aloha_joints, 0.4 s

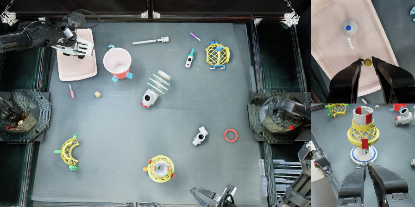R joints 66 26 17 -69 84 135, -258 -139 109, 52 78 -34, 83 -56 0, 0. L joints 45 -2 42 13 39 -42, 239 271 47, 22 -3 -97, -23 -97 -2, 12. Camera -207 -15 934, 27 -1 -96, 0 -100 1
[0.788, -0.043, 0.740, 0.234, 0.688, -0.727, 0.19, 1.151, 0.447, 0.300, -1.205, 1.474, 2.354, 0.00]

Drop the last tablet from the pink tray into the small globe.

[0.787, -0.065, 0.721, 0.233, 0.688, -0.717, 0.14, 1.151, 0.447, 0.300, -1.205, 1.474, 2.354, 0.00]
